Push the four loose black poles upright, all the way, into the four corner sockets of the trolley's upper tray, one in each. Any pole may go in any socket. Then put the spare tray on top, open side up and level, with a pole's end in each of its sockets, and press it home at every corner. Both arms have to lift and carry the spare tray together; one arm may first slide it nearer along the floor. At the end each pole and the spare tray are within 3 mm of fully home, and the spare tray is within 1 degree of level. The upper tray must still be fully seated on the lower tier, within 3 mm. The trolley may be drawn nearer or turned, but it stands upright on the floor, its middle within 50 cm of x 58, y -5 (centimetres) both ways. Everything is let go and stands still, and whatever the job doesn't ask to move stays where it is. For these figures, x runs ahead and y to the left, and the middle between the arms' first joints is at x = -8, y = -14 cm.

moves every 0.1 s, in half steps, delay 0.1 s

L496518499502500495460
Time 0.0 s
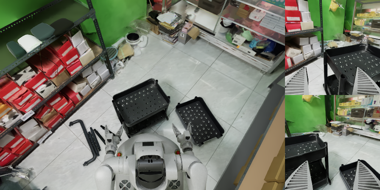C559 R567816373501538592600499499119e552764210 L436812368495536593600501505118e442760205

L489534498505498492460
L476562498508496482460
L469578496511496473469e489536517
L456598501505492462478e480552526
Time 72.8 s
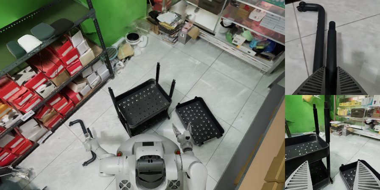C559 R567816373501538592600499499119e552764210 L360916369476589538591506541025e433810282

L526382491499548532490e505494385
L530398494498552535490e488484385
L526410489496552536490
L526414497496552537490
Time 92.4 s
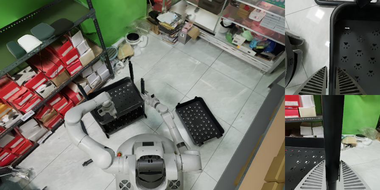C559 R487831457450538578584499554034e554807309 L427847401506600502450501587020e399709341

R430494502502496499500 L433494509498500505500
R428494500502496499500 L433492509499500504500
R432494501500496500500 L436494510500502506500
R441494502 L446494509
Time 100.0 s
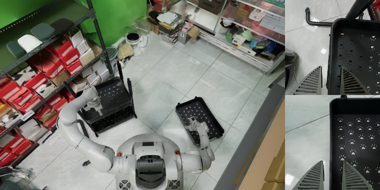C559 R607923406488591540593497536048e590803305 L399831404497600501451497587046e401694335

R492540503498498501487
R493530505500498500487
R494518506501498502485
R494516502501498502493
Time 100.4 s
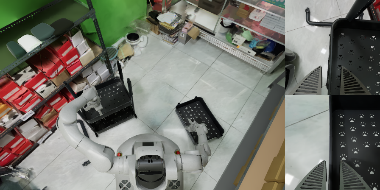C559 R607930406487591539593497536032e586802312 L399831404497600501451497587046e401694335

R494510502500500500490
R492506501500500500495
R493504498500498500475
R497504497498498501478
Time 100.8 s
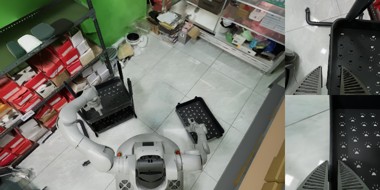C559 R607932407487591540593497536016e584802315 L399831404497600501451497587046e401694335

R497502499498498501490
R497502499500500500490
R497502497500500500490
R499502496
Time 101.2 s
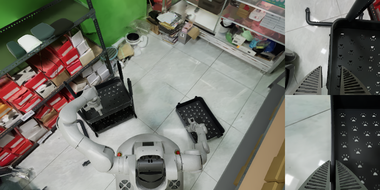C559 R607932407487591540593497537011e584801315 L399831404497600501451497587046e401694335

hold
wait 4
R497494497500498500490
R492488496
R483488495500492500490
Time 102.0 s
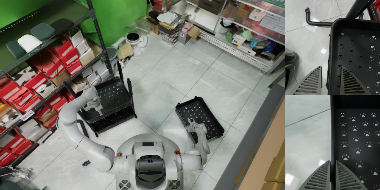C559 R606931407486591539593498537011e584802314 L399831404497600501451497587046e401694335

R477488495500488500490
R465492491501482497490
R455496487501476497490
R440500481500470500490
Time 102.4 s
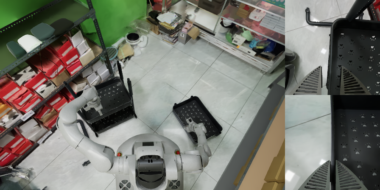C559 R600929405483591537589498545011e586803309 L399831404497600501451497587046e401694335

R433498484500466500490
R427496486502466499490
R429496487502466499490
R429498485502464499490
